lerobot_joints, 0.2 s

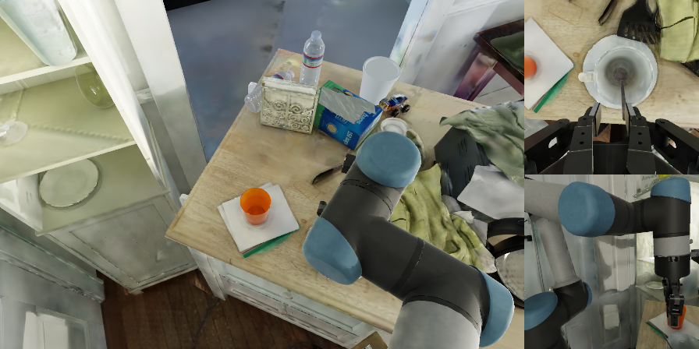R joints -244 -107 124 -111 -89 -15, 283 -271 187, 4 -6 -100, -75 -66 1, 28. Camera 144 4 822, 45 -26 -85, -50 -87 0
{"j1.pos": -244.1, "j2.pos": -106.8, "j3.pos": 123.8, "j4.pos": -111.0, "j5.pos": -89.5, "j6.pos": -15.2, "grip.pos": 33}

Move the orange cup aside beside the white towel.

{"j1.pos": -235.2, "j2.pos": -111.8, "j3.pos": 133.2, "j4.pos": -129.1, "j5.pos": -90.2, "j6.pos": -3.9, "grip.pos": 61}
